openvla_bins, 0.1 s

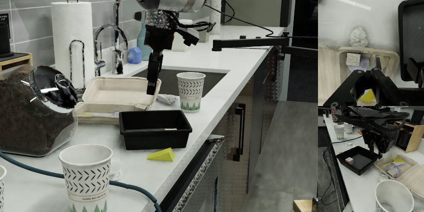R -20 -48 1169, -15 94 30, -7 29 -95, 47. Camera 385, 0 -96 -28

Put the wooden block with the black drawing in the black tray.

124 125 139 128 131 131 135
